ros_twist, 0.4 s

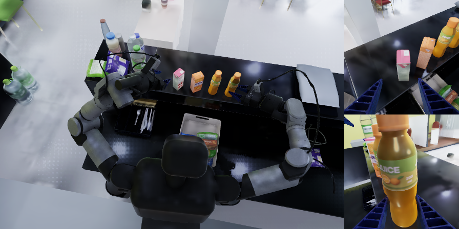R 500 -255 471, 47 87 -14, 87 -48 -7, 46. L 460 88 582, 70 -54 -47, -61 -79 -1, 60. Camera -132 10 1352, 46 3 -89, 10 -100 2

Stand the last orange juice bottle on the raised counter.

right_twist: {linear: {x: 0.008, y: -0.001, z: -0.027}, angular: {x: 0.00, y: 0.00, z: 0.00}}
right_gripper: {position: 0.033}
left_twist: {linear: {x: 0.000, y: 0.000, z: 0.000}, angular: {x: 0.00, y: 0.00, z: 0.00}}
left_gripper: {position: 0.060}
